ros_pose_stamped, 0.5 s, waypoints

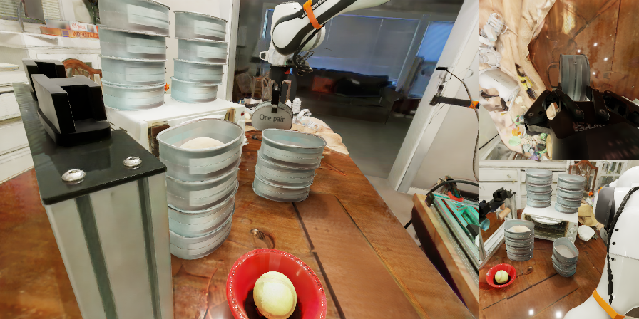R 635 -364 160, -2 -17 -99, -17 97 -16, 56. Camera 443 549 363, 29 -85 -44, -92 -37 10
pose: {position: {x: 0.6346, y: -0.3644, z: 0.1599}, orientation: {x: 0.085, y: -0.993, z: 0.082, w: 0.018}}
gripper: {position: 0.0561}

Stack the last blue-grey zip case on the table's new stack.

pose: {position: {x: 0.6117, y: -0.3436, z: 0.1792}, orientation: {x: 0.091, y: -0.990, z: 0.103, w: 0.029}}
gripper: {position: 0.0164}
